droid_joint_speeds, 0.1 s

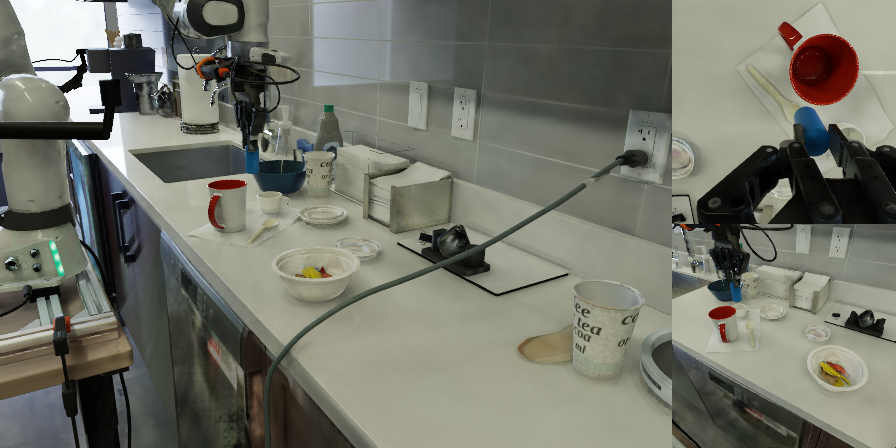R joints 12 -17 -18 -143 -6 125 0, 426 -44 199, -3 0 -100, 0 100 0, 29. Camera -41 -1238 451, 47 82 -33, 87 -50 0

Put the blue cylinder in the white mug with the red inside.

[-0.01, -0.02, 0.03, -0.17, 0.02, 0.15, 0.02, 1.00]
